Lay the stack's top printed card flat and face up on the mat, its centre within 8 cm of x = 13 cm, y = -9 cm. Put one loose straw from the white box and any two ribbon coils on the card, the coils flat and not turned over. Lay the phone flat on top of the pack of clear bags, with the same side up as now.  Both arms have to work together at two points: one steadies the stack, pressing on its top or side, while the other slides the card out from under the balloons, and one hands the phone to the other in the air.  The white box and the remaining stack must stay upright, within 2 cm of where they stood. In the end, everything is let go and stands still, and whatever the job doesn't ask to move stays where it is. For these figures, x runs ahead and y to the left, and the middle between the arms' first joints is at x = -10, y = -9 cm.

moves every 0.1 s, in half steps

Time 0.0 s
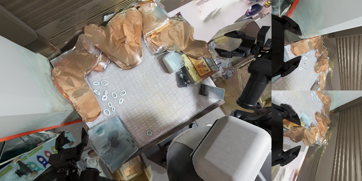C585 R609702336434559546558500582093e633694232 L418701222483557580598502519093e501692143

R503506497e503500495
R510520490498498492500e515496482
R523544474497496484500e532492466
R531562463495492479500e548484448
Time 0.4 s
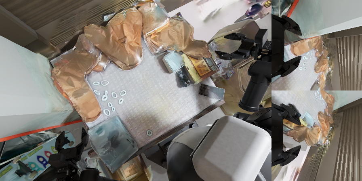C585 R611706334437563545556497583093e635694229 L418701222483557580598502519093e501692143

R539576446494490475500e561476433
R545586435494488473500e569464423
R548590420492484473500e576450418
R549590405490482474500e580436417
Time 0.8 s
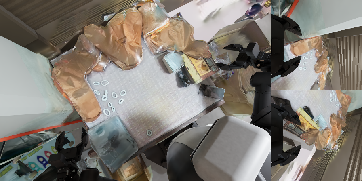C585 R621723321446576537546489588093e650685213 L418701222483557580598502519093e501692143

R551588395488482474500e580422417
R546580385487480478500e577410424
R543568380488480482500e571400431
R540560374487484487500e565392441
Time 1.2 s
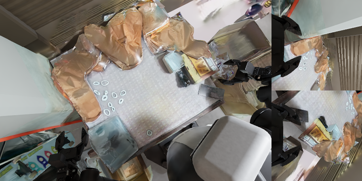C585 R629738299453584526532489594093e665667198 L418701222483557580598502519093e501692143

R536548373486486491500e557390453
R531536379484486493500e548394465
R527526390485490497500e538400477
R522516405487494499500e530410485
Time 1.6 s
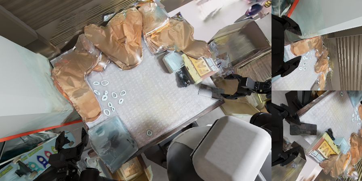C585 R634744278454587516525496597093e674647192 L418701222483557580598502519093e501692143

R521512418489496498500e523424491
R513506440492496500500e515444495
R508504461494498499500e508468498
R505502485e504486499
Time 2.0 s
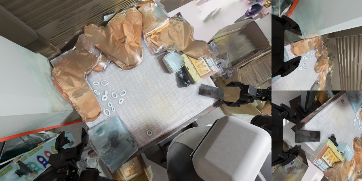C585 R637745268454588511523500597093e677637190 L418701222483557580598502519093e501692143

R499500494
hold
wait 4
R497510503
R493522508
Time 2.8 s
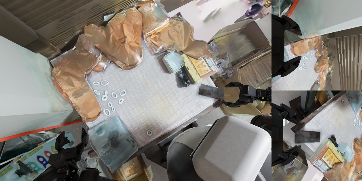C585 R636746267454588510523501597093e677638191 L418701222483557580598502519093e501692143

R494528510
R494528510500502500500
R495528507
R495526507
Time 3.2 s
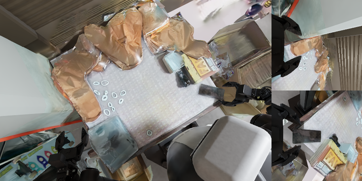C585 R635751269454588510523501597093e678641193 L418701222483557580598502519093e501692143

R495522507
R496520509502502500500
R499518506
R500518502
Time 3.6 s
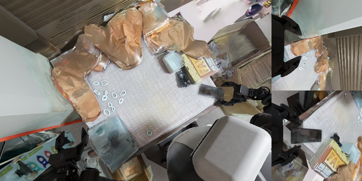C585 R634755269454588511524500597093e677644195 L418701222483557580598502519093e501692143

R500516502
R500514502
R500508502
R500504502500500500473
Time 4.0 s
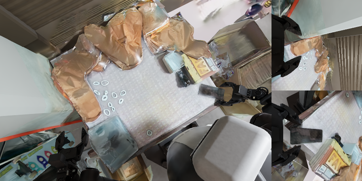C585 R634758269454588511524500597091e677646195 L418701222483557580598502519093e501692143

R501502504500500500473
R501502504500500500478
R500500502500500500487
R500500502500500500487
R502500502500500500487
R502488502
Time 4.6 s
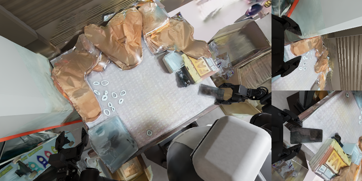C585 R634757270454588511524500597079e677646196 L418701222483557580598502519093e501692143

R502476502
R498468500
R500472498
R500484500
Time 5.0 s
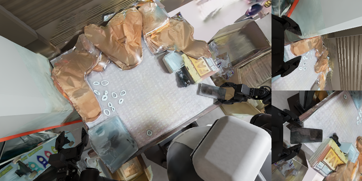C585 R634753270454588511524500597079e678643194 L418701222483557580598502519093e501692143

R500494500
hold
hold
R464498485498488500490e498508502
R397494459496462499490e494532511
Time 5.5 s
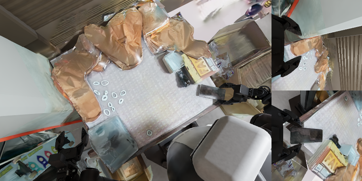C585 R630753267455589506517502599079e677644195 L418701222483557580598502519093e501692143

R348482450496442501490e491552523
R368472468500454502490e493546522
R437484491502480502490e496522511
R482494500
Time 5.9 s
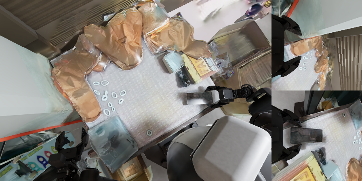C585 R611750261455589494492503600079e676651198 L418701222483557580598502519093e501692143

hold
hold
hold
R490502500e498506500
R467506499499496504490e494522510
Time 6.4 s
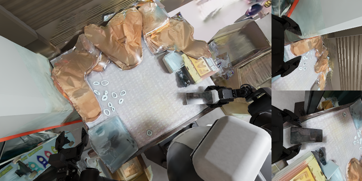C585 R609750262455589494492503600079e675653199 L418701222483557580598502519093e501692143

R431506495496490509490e489542523
R407508496496486509490e481562537
R382504495496482509490e472574549
R368496494496478509490e465580563
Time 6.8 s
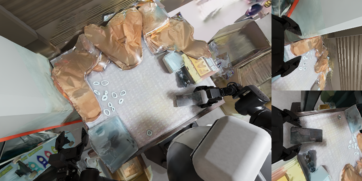C585 R591752260452586485482506598079e671665207 L418701222483557580598502519093e501692143

R360486496498474511490e459580575
R366480495502472508490e454574582
R378476494503470505490e451564586
R390470495505470503490e450554589
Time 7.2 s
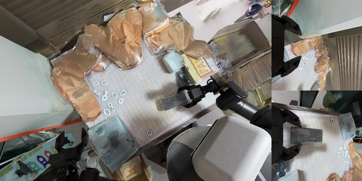C585 R566749259453585476463505593079e662678222 L418701222483557580598502519093e501692143

R412472499508474498490e451542586
R428472499510476498490e456530577
R447476499510480498490e463520565
R464482502508486498490e472512549
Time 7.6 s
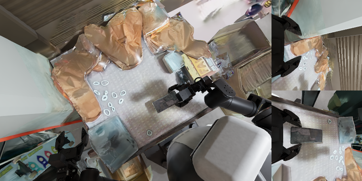C585 R554744259459588475450501587079e655684236 L418701222483557580598502519093e501692143

R478488501504492499490e482506531
R490494500e491502514
hold
hold
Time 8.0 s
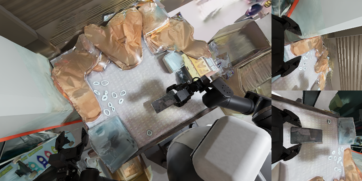C585 R552743259460588475448501585079e653685240 L418701222483557580598502519093e501692143

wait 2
L505504505e500500500
L518514517496506499500e500502502
L540528534491514498500e501502506
L559538553489522498500e504504507
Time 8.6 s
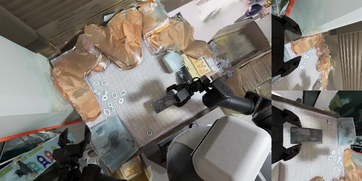C585 R552743259460588475448500585079e653685240 L423705226488561578599502514093e501692144

L580546564487528499500e506504511
L598554573485532499500e508506510
L619560576484538500500e511506512
L640562576484544500500e513506512
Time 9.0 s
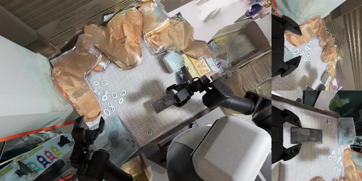C585 R552743259460588475448500585079e653685240 L443717240505570572599503490093e503693146

L655562570484546500500e515506511
L667560560484548501500e519506510
L677556549484550501500e521506510
L682550538484550501500e519506510
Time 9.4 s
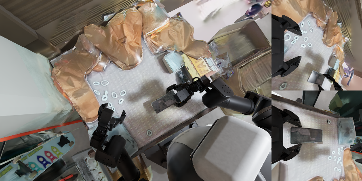C585 R552743259460588475448500585079e653685240 L475729250525578557591502458093e506695148

L682540526486550503500e520504508
L677530514491550504500e520504506
L669522504493546504500e521504504
L656518492493542504500e519502504
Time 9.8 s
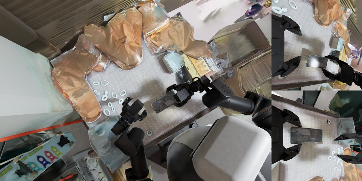C585 R552743259460588475448500585079e653685240 L508735252537584541573501431093e510695149

L640512486495540503500e517502502
L619506482497534503500e515502501
L597504483498528502500e514500499
L572500484498520502500e510500500
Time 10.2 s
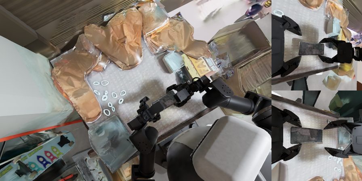C585 R552743259460588475448500585079e653685240 L529737249542586530556501417093e512696149

L543500489498512500500e506500501
L520498496e502500500
L506500501
hold
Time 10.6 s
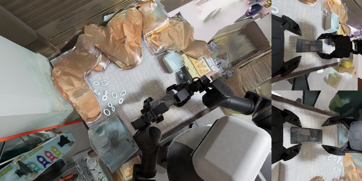C585 R552743259460588475448500585079e653685240 L533737248543586528553501415093e513696150

hold
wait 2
L502506502
L502510502
L504512501e467498499
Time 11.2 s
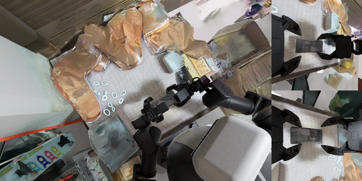C585 R552743259460588475448500585079e653685240 L534738249544586528553501415093e512696150

L506512499e457496499
L502510498
L504508499
L502508500e474496502
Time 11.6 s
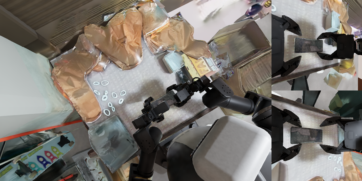C585 R552743259460588475448500585079e653685240 L535740249544586528553500415093e508695150

L502508500e468496503
L500508500
L502508502
L502510500
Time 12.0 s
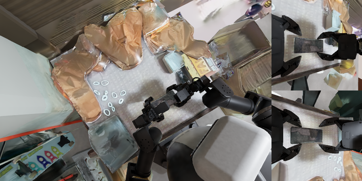C585 R552743259460588475448500585079e653685240 L535741249543586528553501415093e504695150

L504510501
L504510501e484498501
L506510499e482496500
L500508498
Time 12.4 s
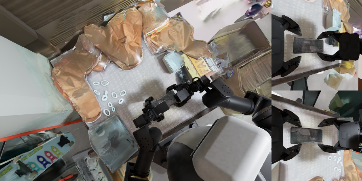C585 R552743259460588475448500585079e653685240 L536743249544586528553501415093e502695151

L502504498500500500460
L500502498500500500460
L500502498500500500460
L502502498500500500463
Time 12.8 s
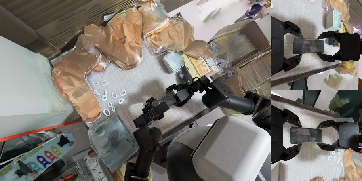C585 R552743259460588475448501585079e653685240 L535743250543586528553501415078e502695150

L502502498500500500463
L502500498500500500463
hold
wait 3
R500500502500500500515
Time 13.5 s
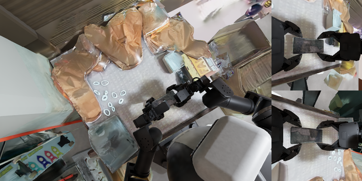C585 R552743259460588475448501585079e653685240 L535743249543586528553501415078e502695150

R500500502500500500515
R500500502500500500512
R500500498500500500506
hold
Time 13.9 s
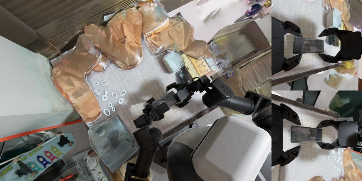C585 R552743260459588475448500585093e653685240 L536744249543586528553501415078e502694150

hold
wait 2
R506490501
R511480506
R514476509
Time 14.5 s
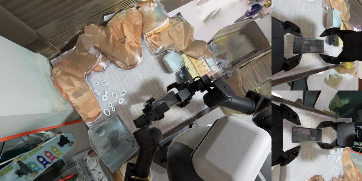C585 R553740260459588475448500585093e654684240 L536743249543586528553501415078e502695150

R512478508
R507488505
R505498503
R504500499
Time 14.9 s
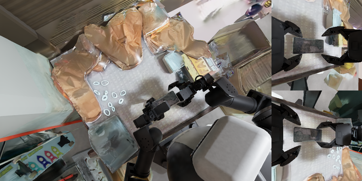C585 R554738261459588475448500585093e655683241 L536743249543586528553501415078e502695150

R502500500
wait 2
L493504497e498500498
L479510488498500498490e497496488
L459518474495498497490e496492472
L438526460493496497490e495486458
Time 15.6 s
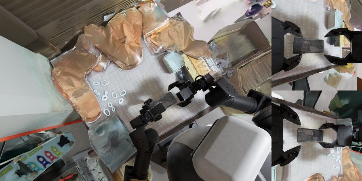C585 R554738260459588475448500585093e655683241 L531745247545585527553499415078e502693146

L419528450494496499490e492480446
L407528439496494499490e491474439
L396522429496494499490e489468431
L388516420497494503490e489464431
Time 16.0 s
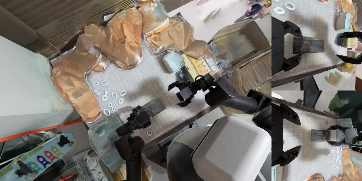C585 R554738261459588475448500585093e655683241 L513749235546585527554497416078e500688135

L386506419499496504490e487458431
L390496420501496506490e488456435
L395486425504498507490e487456441
L409480432504500507490e489458449
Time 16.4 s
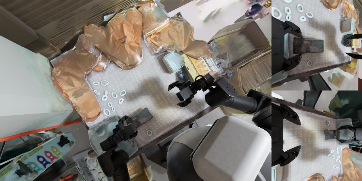C585 R554738261459588475448500585093e655683241 L493746221543585530555501416078e498680123

L422480443502500508490e489462459
L442482458501500506490e491470469
L467488472e496480480
L486498485e500490490
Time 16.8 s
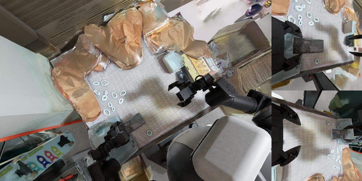C585 R554738261459588475448500585093e655683241 L483743214540586531555504416078e496675118

L498502492
L501502496
hold
hold
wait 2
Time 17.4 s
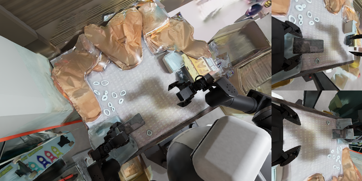C585 R554738261459588475448500585093e655683241 L483743213541586531555504416078e496675118

L482504485500496502490e502492491
L442512449498486500490e505478476
L394516409497474503490e504460460
L362508383497468507490e502448454
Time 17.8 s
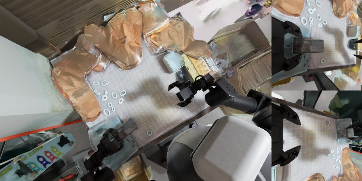C585 R554738261459588475448500585093e655683241 L470744202537586535564504423078e497670112

L364492385500470508490e501448459
L402486417501478506490e500464473
L457492462499490504490e499484488
L490500490
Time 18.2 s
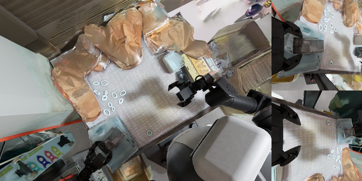C585 R554738261459588475448500585093e655683241 L454743188529587539573507432078e497663107

L498500502
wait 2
L498512502
L500524502
L502530500
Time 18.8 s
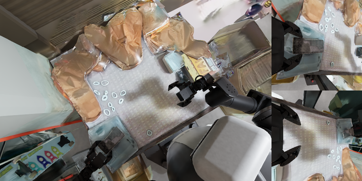C585 R554738261459588475448500585093e655683241 L454746188529587539573507432078e497664108

L502526500
L500514502500500500516
L500504502502500500516
L500502502502500500513
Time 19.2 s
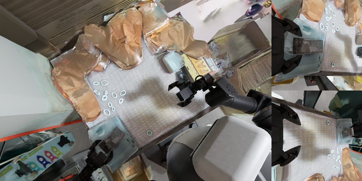C585 R554738261459588475448500585093e655683241 L454748189529587540572507431089e496665108

L500502498500500500507
hold
hold
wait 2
L500490500
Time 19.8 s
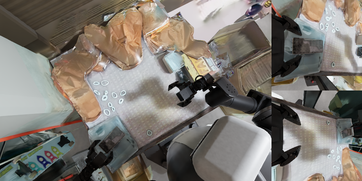C585 R554738261459588475448500585093e655683241 L454748188529587540572507431093e496665108

L500478500
L500470500
L500468500
L502468502500500500460
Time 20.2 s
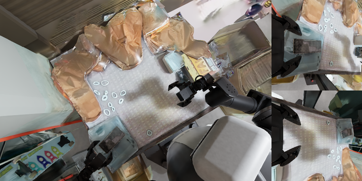C585 R554738261459588475448500585093e655683241 L454743189529587540572507431093e497664107

L505470503500500500460
L509472502500500500460
L509470504500500500460
L507476503500500500460
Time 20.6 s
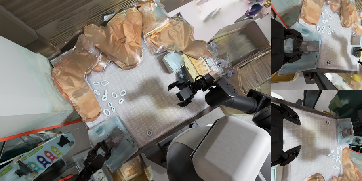C585 R554738261459588475448500585093e655683241 L455737189529587540572507431038e498662106

L502486502500500500460
L502496500500498498470
L502498500500500498485
hold
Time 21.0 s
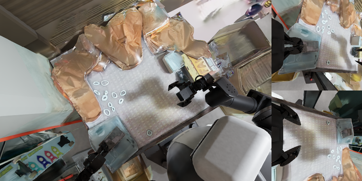C585 R554738261459588475448500585093e655683241 L456736190529587540573507432000e498662106

hold
hold
R504504507502502500500e503498497
R516512525511504502500e515494482
R533522548521508504500e533484462
